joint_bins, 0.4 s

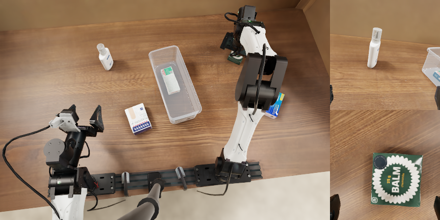R joints -14 128 102 -42 8 16, 500 -390 69, 33 -21 -92, -53 -85 1, 89. L joints 0 2 0 -4 12 -9, 241 214 175, 97 -21 -11, -19 -96 19, 95. Camera -39 -44 858, 35 -2 -94, -8 -100 -1

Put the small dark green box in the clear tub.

128 128 128 128 128 129 242 128 128 128 128 128 128 255
